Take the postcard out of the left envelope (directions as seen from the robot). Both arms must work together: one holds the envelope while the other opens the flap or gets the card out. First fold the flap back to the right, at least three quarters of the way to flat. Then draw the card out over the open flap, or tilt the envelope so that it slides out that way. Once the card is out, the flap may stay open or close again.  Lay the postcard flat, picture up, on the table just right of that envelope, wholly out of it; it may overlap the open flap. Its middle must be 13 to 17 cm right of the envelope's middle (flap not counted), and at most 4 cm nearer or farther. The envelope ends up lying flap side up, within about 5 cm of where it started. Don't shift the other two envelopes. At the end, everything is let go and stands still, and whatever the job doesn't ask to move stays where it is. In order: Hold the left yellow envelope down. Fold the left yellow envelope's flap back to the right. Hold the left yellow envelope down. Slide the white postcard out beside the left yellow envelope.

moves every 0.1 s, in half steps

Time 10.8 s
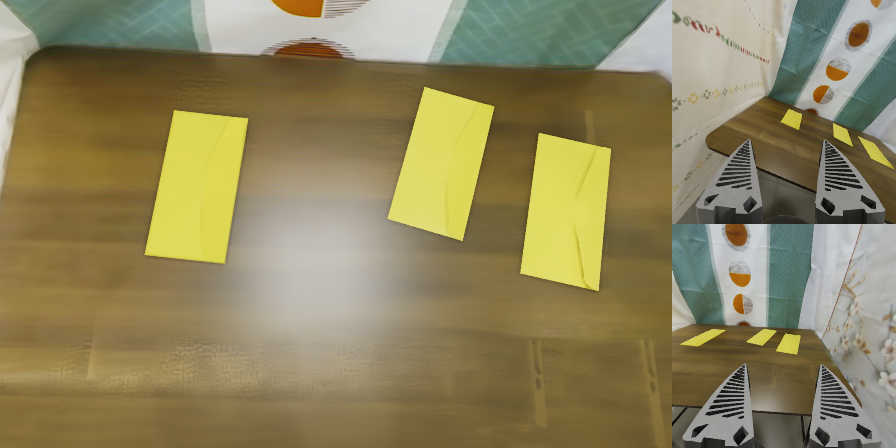C574 R585651217499536593600497502119e567609055 L452652212496536593593468516119e474610049 E500536

B505498503 E498501
B510497504
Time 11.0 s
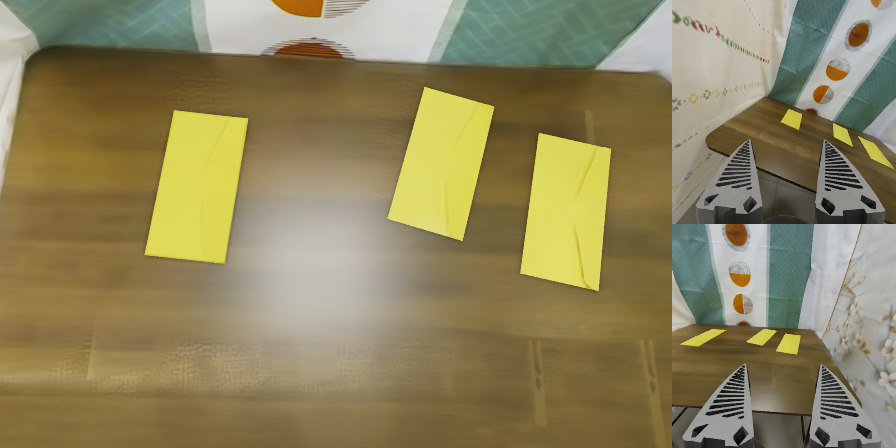C574 R585651217499536593600497502119e567609055 L452652212496536593593468516119e474610050 E500536

B514495505
B518494507
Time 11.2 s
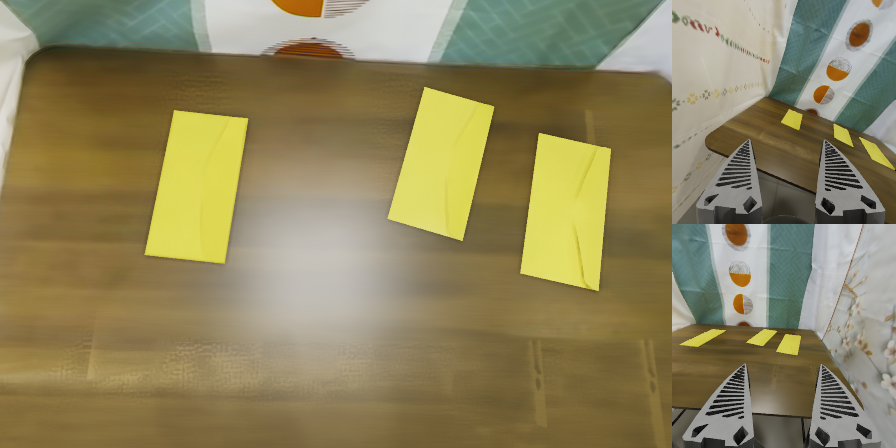C574 R585651219499536593600497502119e567609056 L452652213496536593593468516119e475610051 E500536

B520493507
B520492507
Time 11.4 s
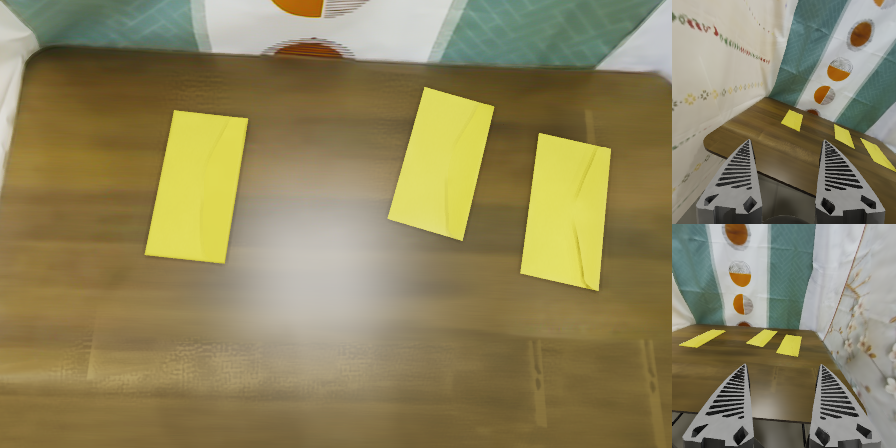C574 R585651222498536593600497503119e569609059 L452652215495536593593468517119e476610053 E500536

B520492507
B520492507
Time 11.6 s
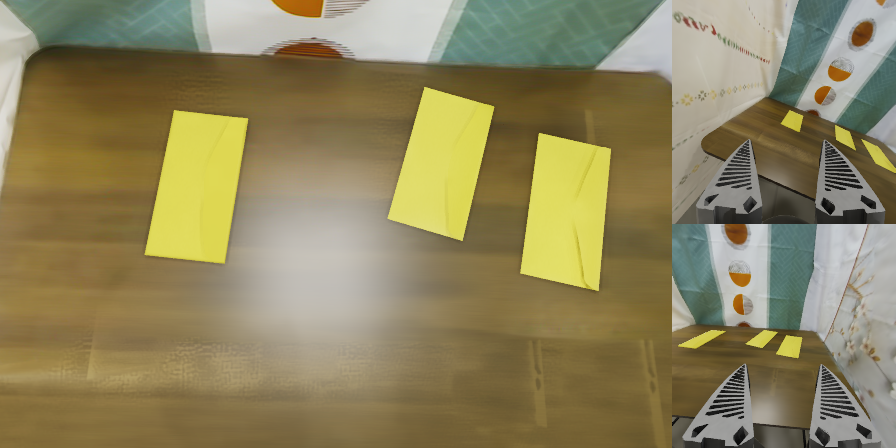C574 R586651225498536593600497504119e570609062 L453652217495536593593468518119e477610055 E500536

B520492507
B521492507
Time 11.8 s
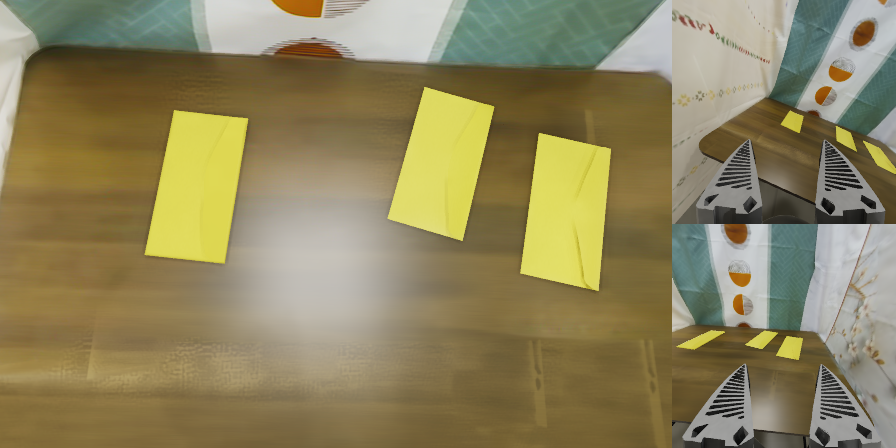C574 R586651228497536593600497505119e571609065 L453652219494536593593468518119e479610057 E500536

B521492507
B521492507
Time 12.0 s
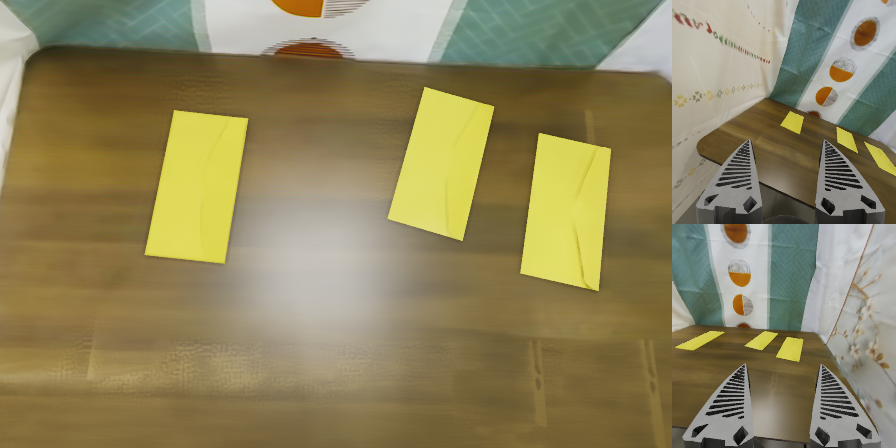C574 R586651230497536593600497505119e572609067 L453652220494536593593468519119e480610058 E500536

B521492507
B520492507
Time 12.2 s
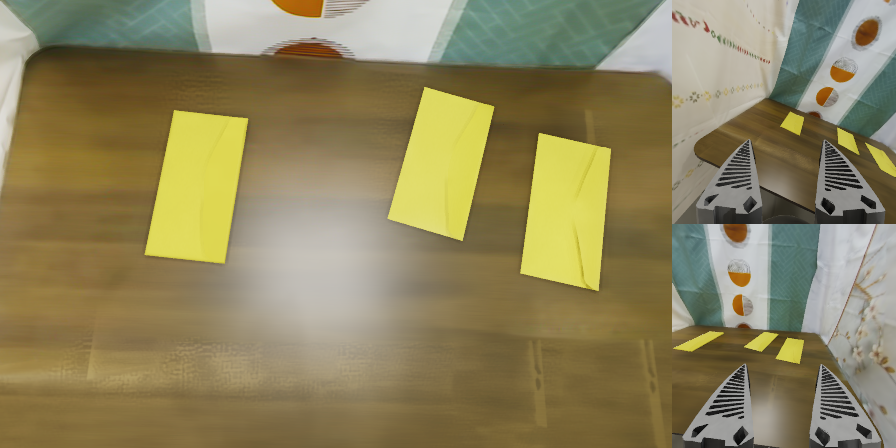C574 R586651233496536593600497506119e574609070 L453652223493536593593468520119e481610061 E500536

B520492507
B520492507
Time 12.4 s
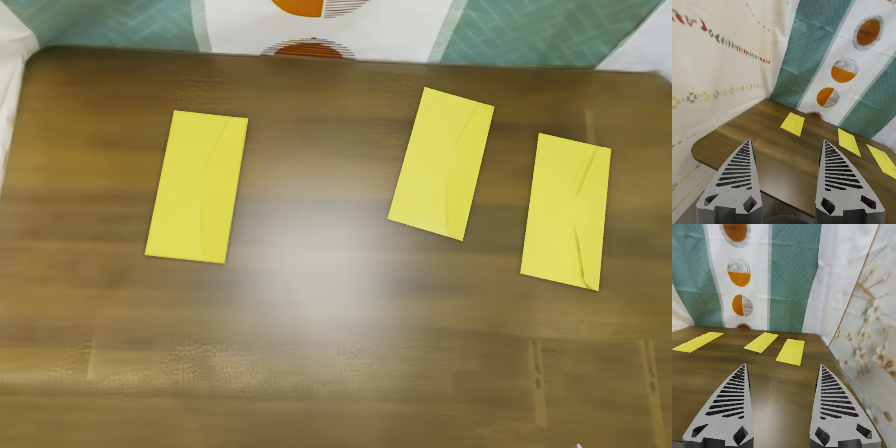C574 R586651236495536593600497507119e575609073 L454652225492536593593468520119e483610063 E500536

B520492507
B521492507
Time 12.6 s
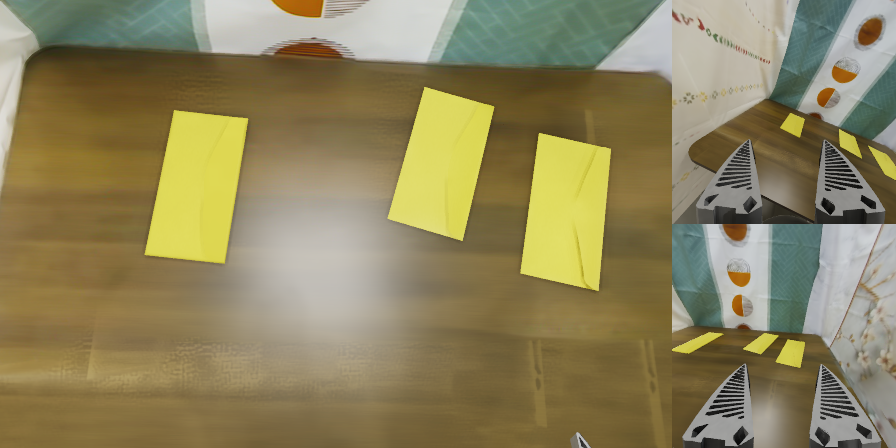C574 R586651238495536593600497507119e576609075 L454652226492536593592468521119e484610065 E500536

B521492507
B521492507
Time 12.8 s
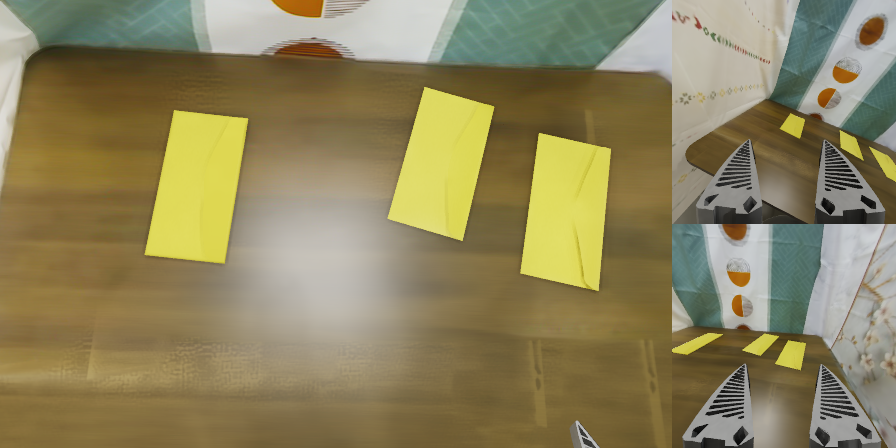C574 R586651242494536593600497508119e577609079 L454652229491536593592468522119e485610068 E500536

B520492507
B520492507
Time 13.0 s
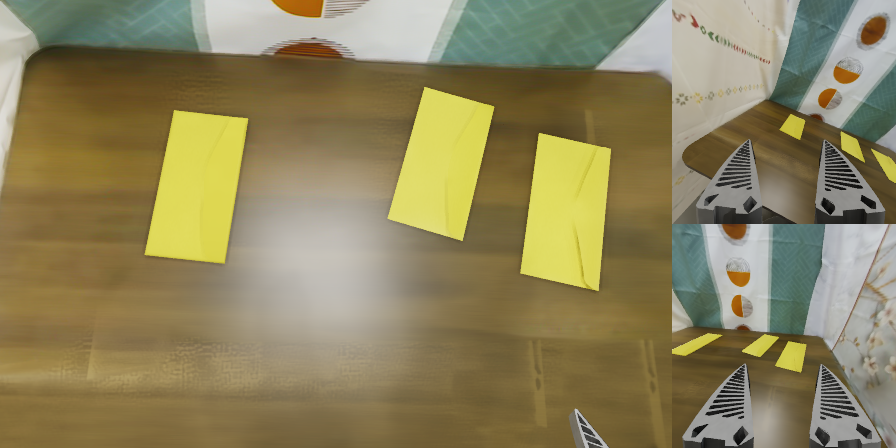C574 R586651244493536593600497508119e578609081 L454652230490536593592468522119e486610069 E500536

B520492507
B520492507
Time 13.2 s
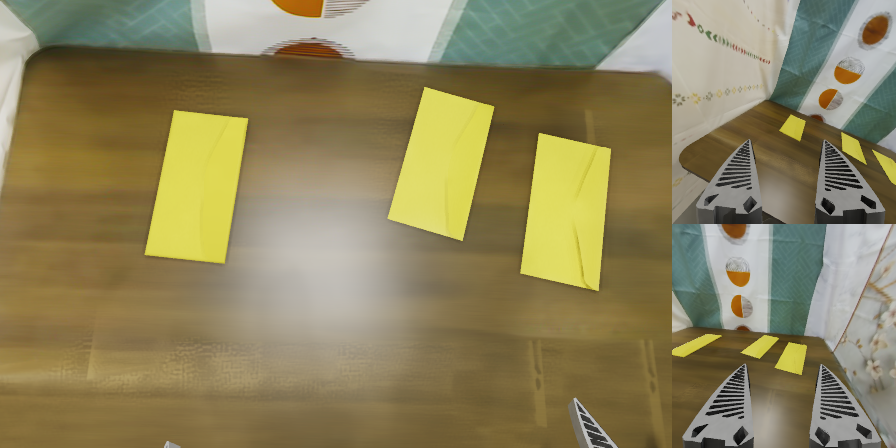C574 R587651247493536593600497509119e579609084 L454652232490536593592468523119e487610072 E500536

B521492507
B521492507
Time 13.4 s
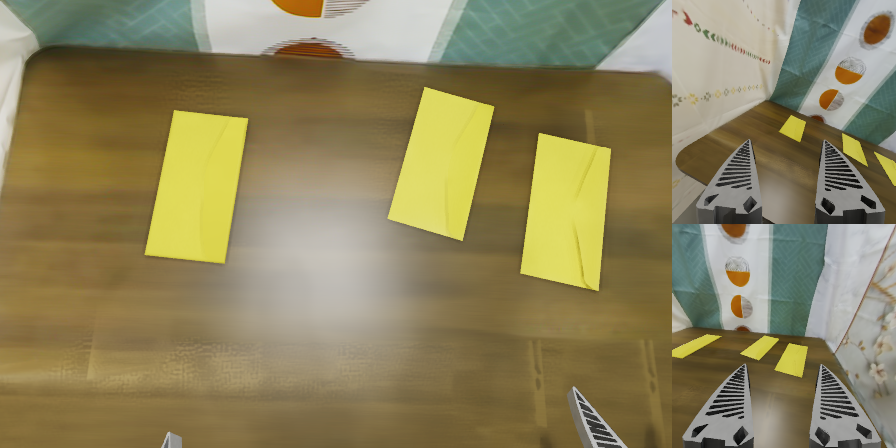C574 R587651251492536593599497510119e581609087 L454652235489536593592468523119e489610074 E500536

B521492507
B520492507
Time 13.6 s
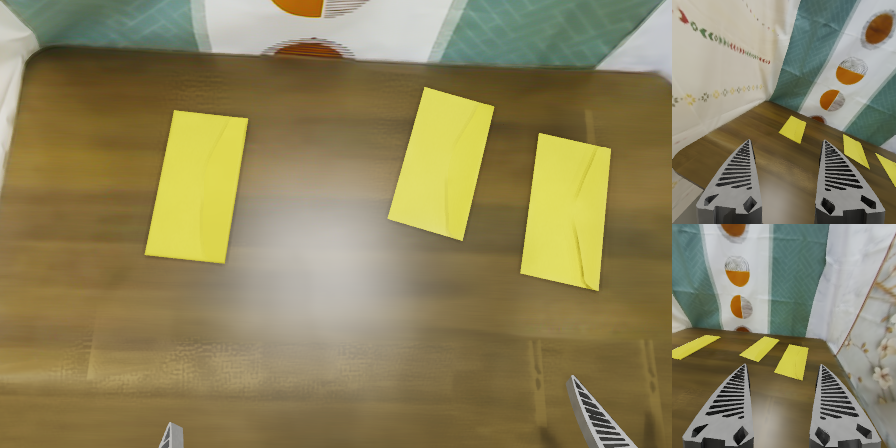C574 R587651254491536593599497511119e582609090 L454652237488536593592468524119e490610077 E500536

B520492507
B520492507
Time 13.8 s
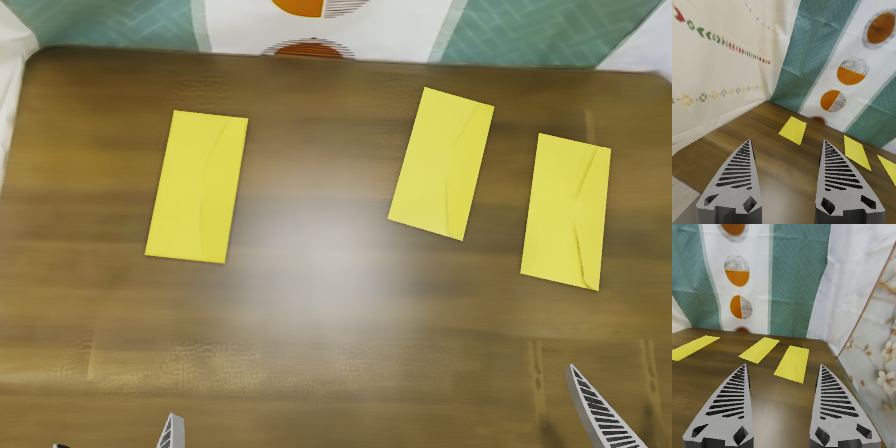C574 R587651257491536593599497511119e583609093 L455652239488536592592468525119e491610079 E500536

B520492507
B516494505
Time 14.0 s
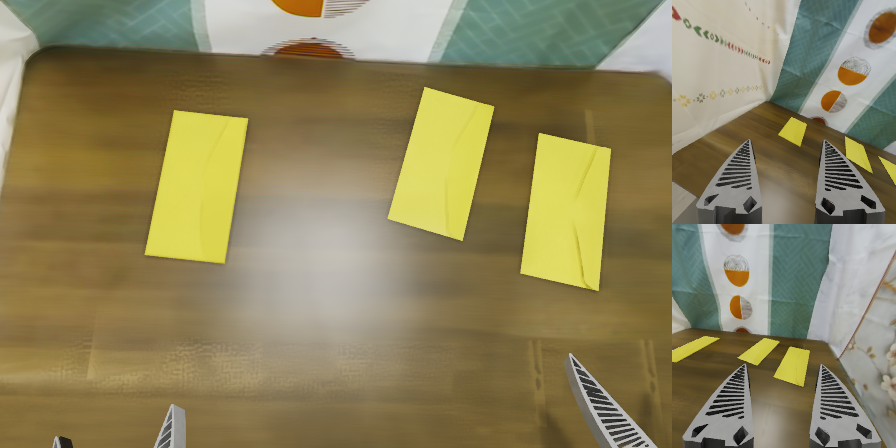C574 R586651259490536593599497512119e584609095 L455652240487536592591468525119e492610081 E500536

B511495503
B506497501
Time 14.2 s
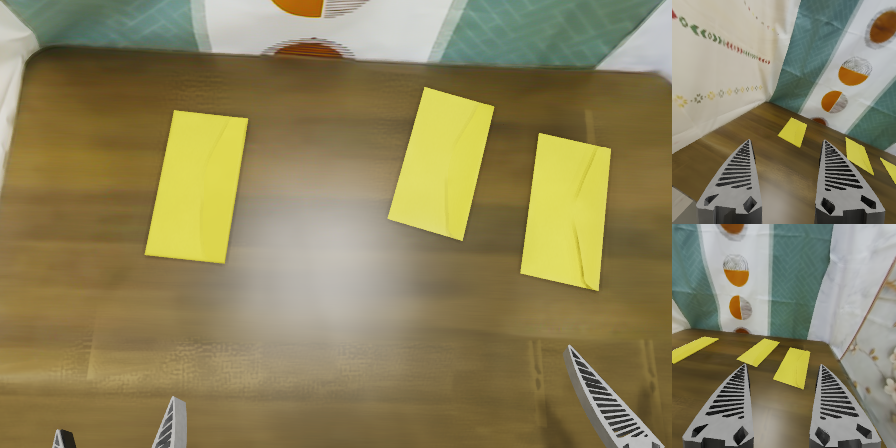C574 R587651261490536593599497512119e585609097 L455652242487536592591468526119e493610083 E500536

hold
hold
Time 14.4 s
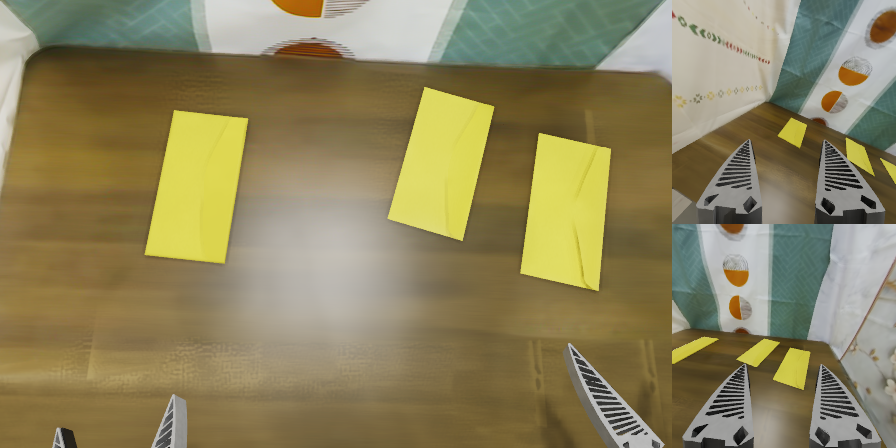C574 R587651261490536593599497512119e585609098 L455652242487536592591468526119e493610083 E500536

hold
hold
R470508508500494500460 L503508517500500502500
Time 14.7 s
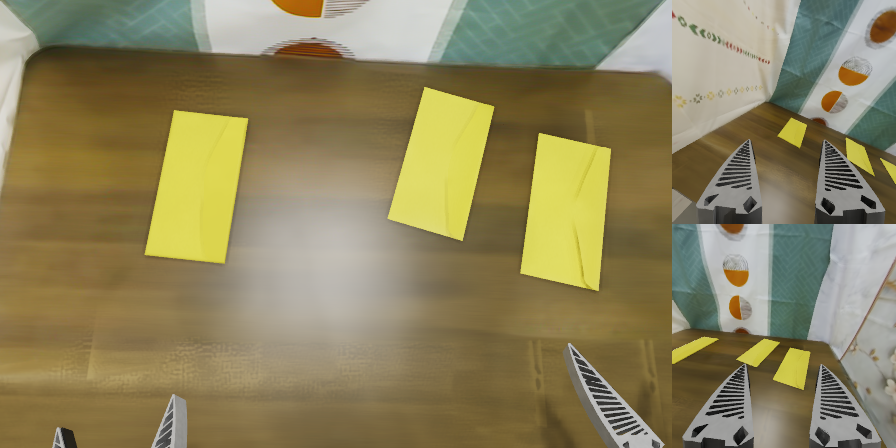C574 R587651261490536593599497512119e585609098 L455652242487536592591468526119e493610083 E500536

R443514515500488500460 L505516533499502504500
R455516513498492500460 L506516527e446534510
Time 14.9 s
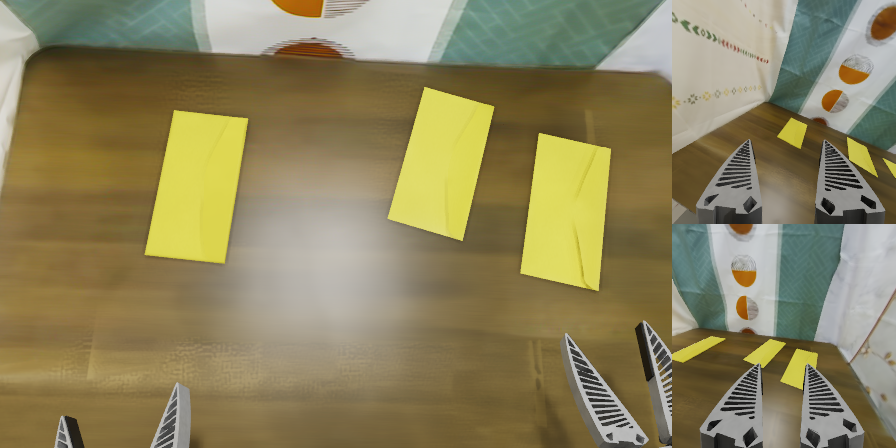C574 R580652263485536592599497517070e587612099 L455653246486536592592469525119e490615085 E500536

R455516513498492500460 L506514529499502504500e434532510
R441518517498488500460 L506516537499504508500
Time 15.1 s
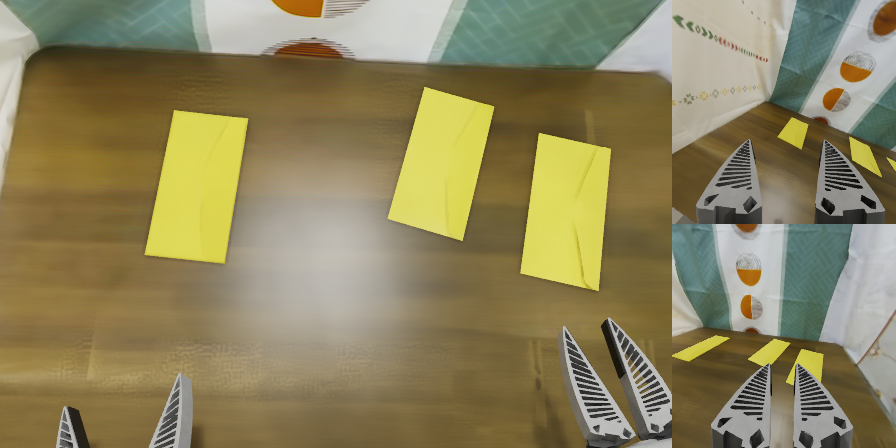C574 R575653264482537591598497520033e588615101 L455655248486536592592471525119e484618086 E500536

R432520520500486500478 L509516544499504506500
R455512513500492498493 L506512529
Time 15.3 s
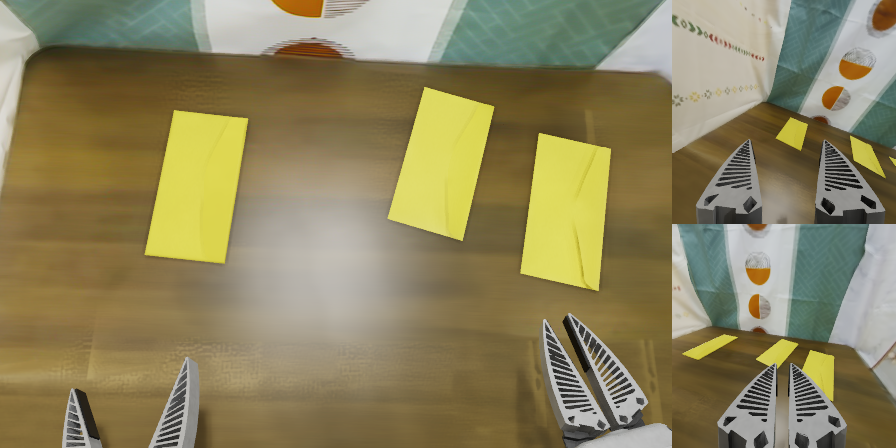C574 R568654266478536591597498524019e589618103 L456656252487536592593473524119e481622089 E500536

R457514514498492498500 L504512529499502504500e462528522
R441518517498488500500 L503518535499502506500e457534528
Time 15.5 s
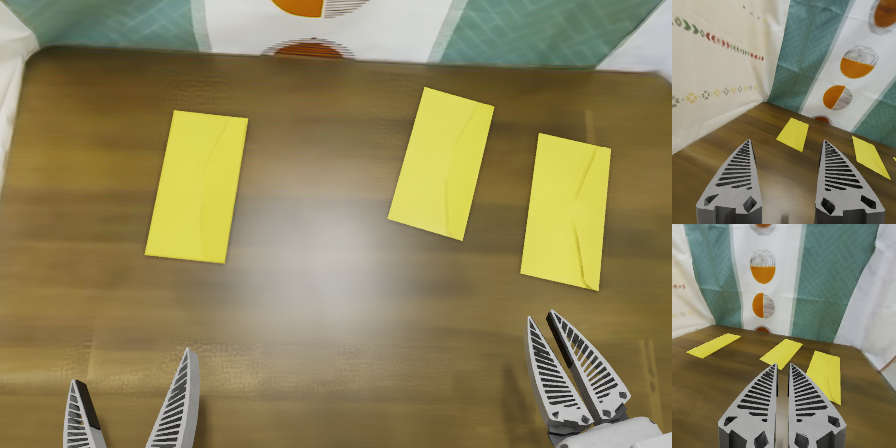C574 R564655267476537590596498527019e590621106 L456657255486536592594474524119e478625091 E500536

R432518520500486500500 L508518542499504506500
R455514513500490500500 L504512529
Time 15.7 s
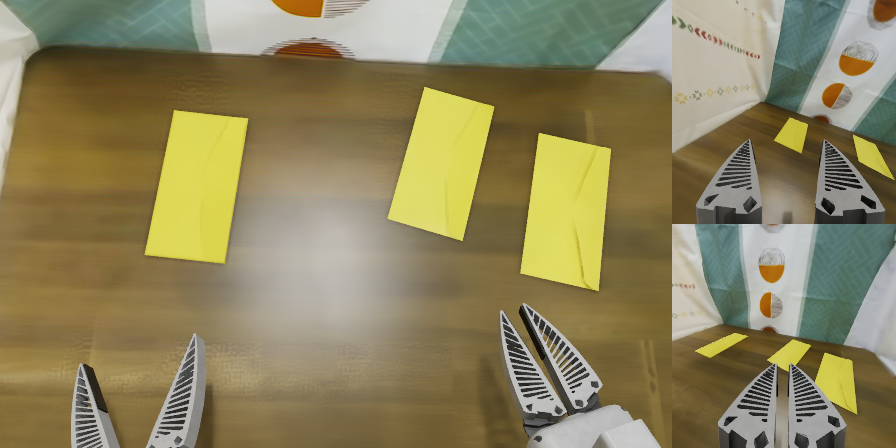C574 R557657269472537589595498531019e591625109 L457658258487536592594476523119e476629095 E500536

R455514513500490498500 L500512528497502506500
R439518517498488498500 L501518535493504505500
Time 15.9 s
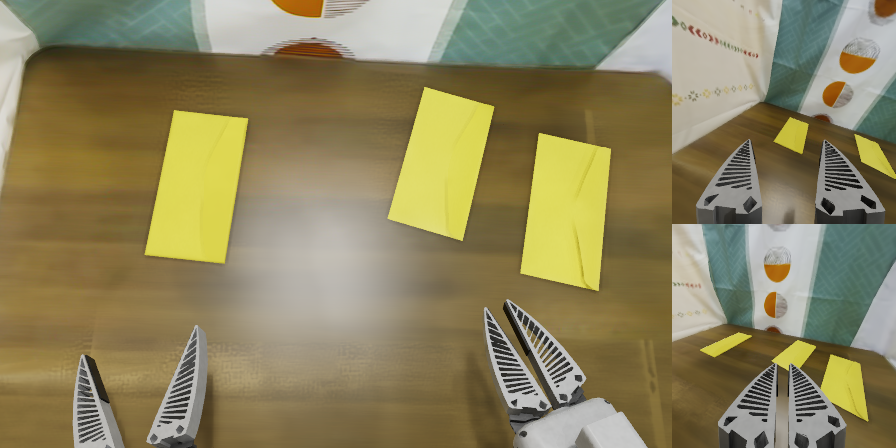C574 R552658270468537587594498535019e592628112 L457660261487537592595477523119e474632098 E500536

R430520519498486500500 L501520543493504505500
R457512516500492500500 L497510530495502505500
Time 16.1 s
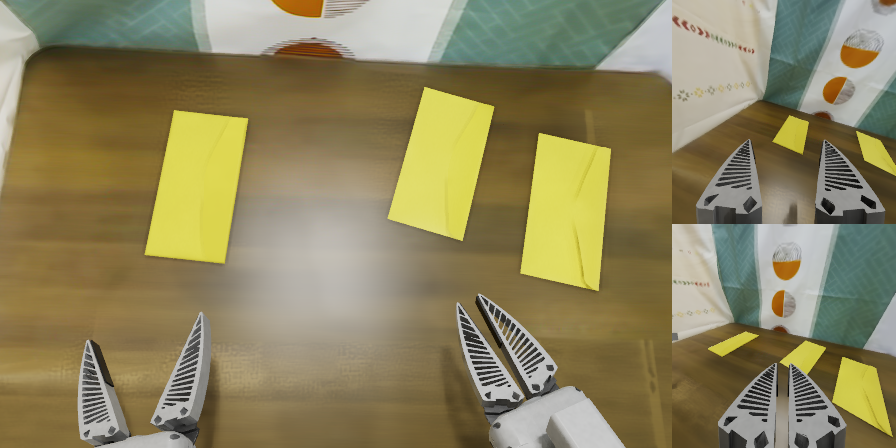C574 R546659272465537586592498539019e592632115 L457661265487539591595479522119e472636103 E500536

R455514515500490498500 L497510530493502505500
R441518517498488498500 L498516536491504505500
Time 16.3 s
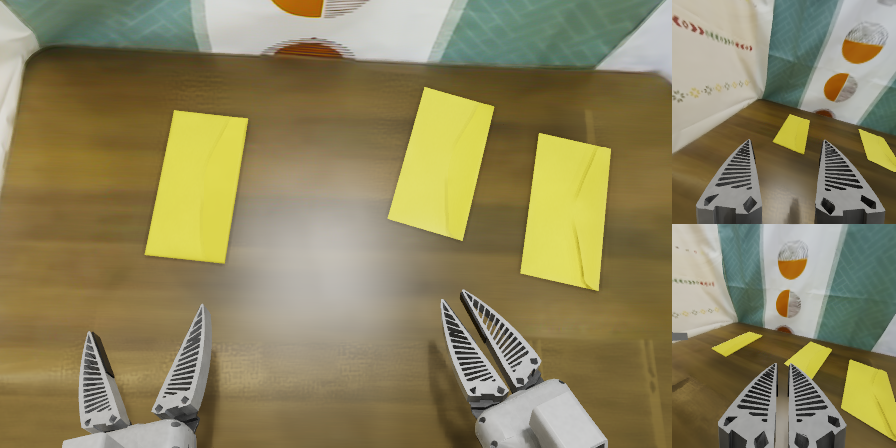C574 R541661273462537584591498542019e592634119 L457663267488542590596481522119e471639107 E500536

R432520520498486500500 L497514542491506505500
R457512516500492500500 L497508530493504503500
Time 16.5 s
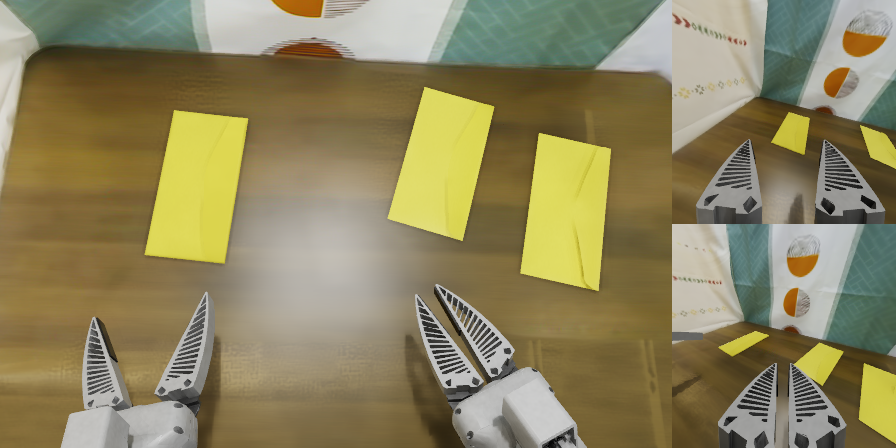C574 R535662275458538583589499546019e592637123 L457664271489544589596483520119e469642113 E500536

R455512515500492498500 L495508530493502503500
R441518517500488498500 L494516536491502505500
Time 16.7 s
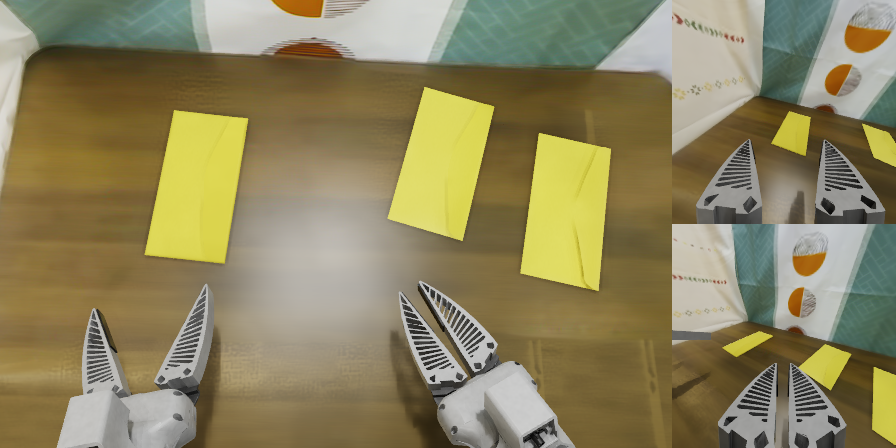C574 R531663275456538582588498548019e591639125 L456665273489546588597484520119e468644117 E500536

R434520522500486498500 L496516542491504505500
R457514516498490500500 L497508530493504503500
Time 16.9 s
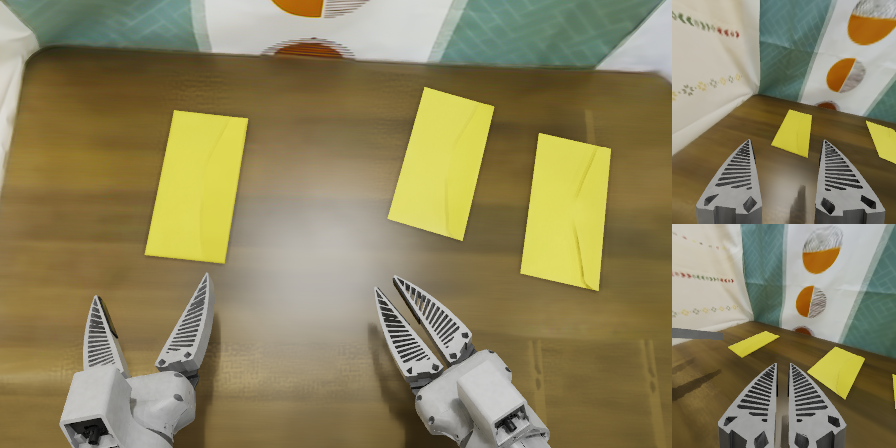C574 R523665278452538579585498553019e591642131 L456667277490549587597487519119e466647125 E500536

R457512516498492500500 L495508530493504503500
R441516517498488500500 L492514535491504505500
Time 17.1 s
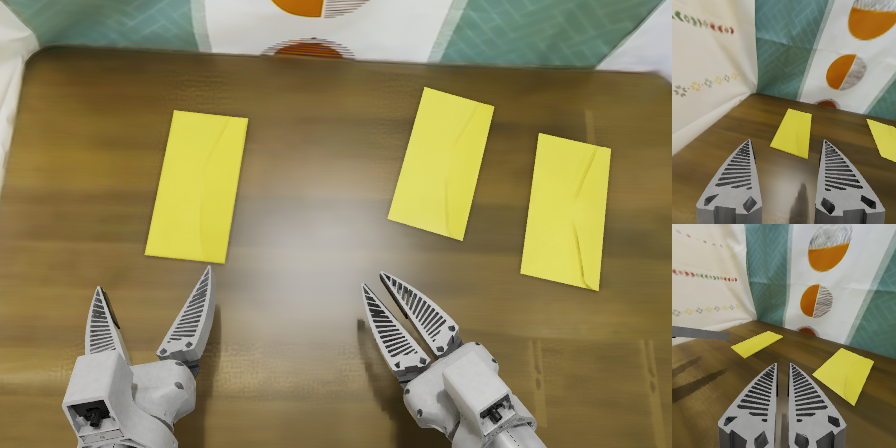C574 R519666279449538577583499555019e590644135 L456668280490551585598488518119e464648130 E500536

R430518519500486500500 L491514543489504504500
R455512515500492498500 L495506530493504503500e470506550
